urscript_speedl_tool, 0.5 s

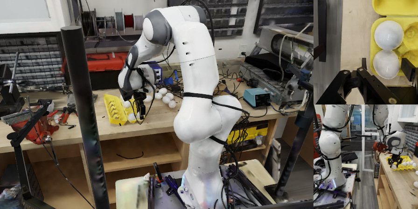R -94 729 1109, 0 100 0, -31 0 95, 63. Camera 772, 0 51 86, 100 0 0

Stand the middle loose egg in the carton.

speedl(in_tool([0.000, 0.000, -0.015, 0.00, 0.00, 0.00]), a=5)
rq_move(74)
